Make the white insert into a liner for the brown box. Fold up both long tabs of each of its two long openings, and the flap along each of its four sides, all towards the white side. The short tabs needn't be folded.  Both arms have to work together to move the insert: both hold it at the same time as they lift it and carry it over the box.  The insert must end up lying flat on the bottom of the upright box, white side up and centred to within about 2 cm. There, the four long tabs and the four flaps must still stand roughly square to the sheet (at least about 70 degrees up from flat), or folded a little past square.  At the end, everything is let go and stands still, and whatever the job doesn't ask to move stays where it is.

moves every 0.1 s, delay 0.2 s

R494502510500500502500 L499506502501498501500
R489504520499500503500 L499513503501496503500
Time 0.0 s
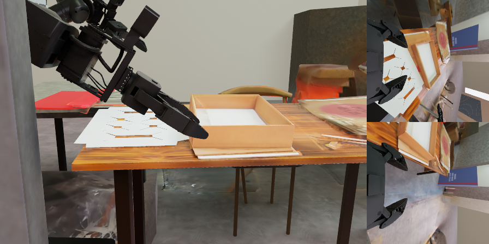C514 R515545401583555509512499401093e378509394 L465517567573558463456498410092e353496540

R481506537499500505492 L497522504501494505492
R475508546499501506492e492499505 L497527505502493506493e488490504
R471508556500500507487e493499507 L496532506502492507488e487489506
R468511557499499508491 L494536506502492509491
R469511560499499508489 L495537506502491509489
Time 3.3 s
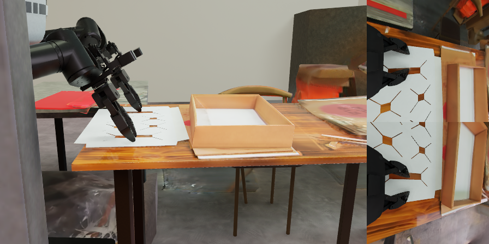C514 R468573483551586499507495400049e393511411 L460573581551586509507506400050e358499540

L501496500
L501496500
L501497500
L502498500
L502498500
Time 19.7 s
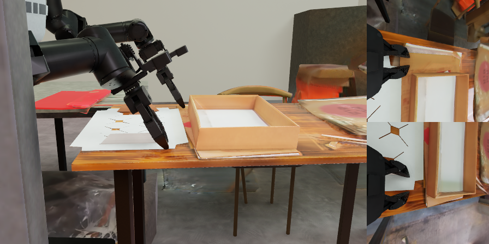C514 R492573467550587502507498400050e417505394 L503571588550586504507500400025e397495567

R496504499 L500504507
R496504499 L499504506
R496504499 L498503505
R497504499 L498503505
R496504499 L498504506
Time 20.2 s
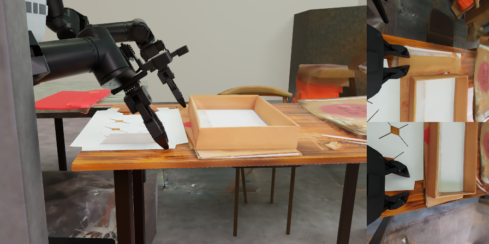C514 R492573467550587502507498400050e417505394 L504571591551586503506500400025e398494569

R496504499 L498504505500501502500
R496504499 L498504505
R496504499 L498504505
R497504499 L498503505
R497504499 L497503505
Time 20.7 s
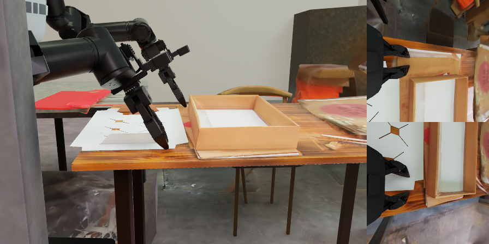C514 R492573467550587502507498400050e417505394 L505571593550587502505500400024e399492570

R496504499 L497503505
R496504499 L498504505500501501500
R496504499 L498503505
R496504499 L498503505
R496504499 L498503505
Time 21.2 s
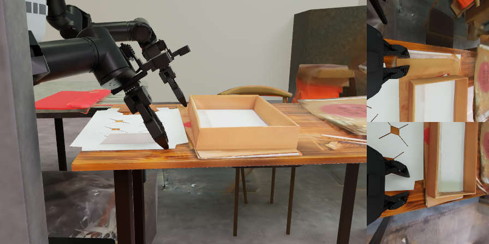C514 R492573467550587502507498400050e417505394 L505571594550587501504499400024e400491571

R497504499 L497503504
R497504499 L497503503
R496504499 L497503502
R496504499 L497504502
R496504498 L497504502
R496504499 L500500500500500500500
R496504499
R496504499
R496504499
R496504499
R496504499
R496504499
R496504499
R496504499
R497504499
R496504499
R496504499
R496504499 L494494498499500500505
R496504499 L488488495499499500505
R496504499 L477487490498498499513
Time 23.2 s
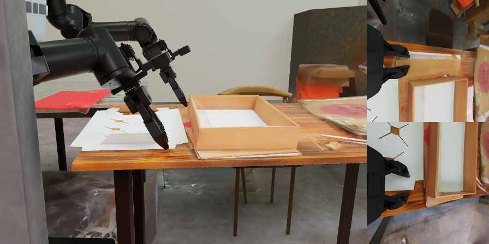C514 R492573467550587502507498400050e417505394 L505571595550587501503499400025e399491571

R496504499 L468489484497498499511
R497502499502500501500 L461496483497498500517
R498499500504500501500 L462498483498499499512
R498497500505500500500e501497487 L471503487498499499512
R500495501506500500500e502496487 L480507491498499499507
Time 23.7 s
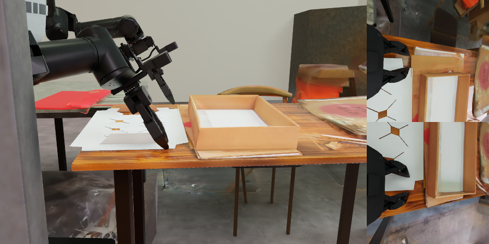C514 R492573467550587503507500400050e417505393 L491568588550587499506496400041e387493569

R501497501503499500500 L492503496499499499505
R501498500 L497500499
L502497501
L502498500
L502498500
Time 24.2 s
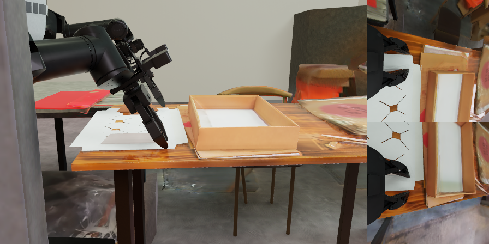C514 R491572467549587509507506400050e417504389 L484570585550586498508494401051e378494566

L501498500
L501498500
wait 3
R500502500 L498505500
R500503501 L494511501
R499506500 L493513501
R498508499 L492513499
R497506499 L496507499
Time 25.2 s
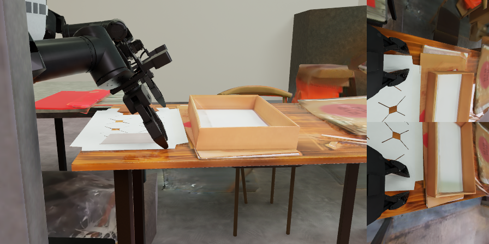C514 R492572467549587509508506400050e417504389 L484571586551586498508494400051e378494565

R498504500 L497505500
R498503500 L499503500
R498503500 L498503500
R498503499 L498503500
R498503499 L498503500
